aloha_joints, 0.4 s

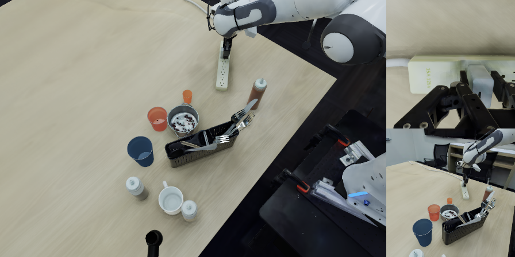R joints -1 52 -8 -82 9 131 -53, 711 -92 52, -2 -1 -100, -64 77 1, 35. Camera 237 549 894, 33 -30 -90, -69 -73 -1
[-0.011, 0.900, -0.146, -1.423, 0.156, 2.291, -0.922, 0.39]

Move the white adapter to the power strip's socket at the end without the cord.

[-0.020, 0.916, -0.135, -1.422, 0.169, 2.327, -0.924, 0.39]
